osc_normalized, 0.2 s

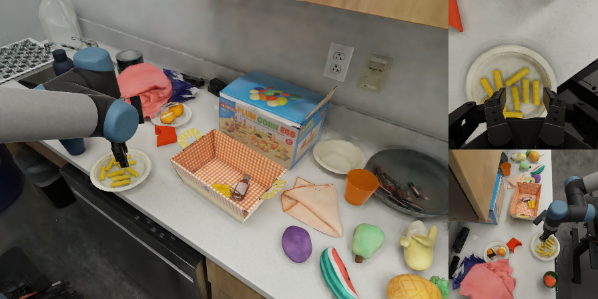R 437 178 91, 0 0 -100, -62 -78 0, 51. Camera 105 -404 672, 60 43 -68, 58 -82 0

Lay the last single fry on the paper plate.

[0.032, -0.002, 0.102, 0.000, -0.001, -0.007, -0.41]
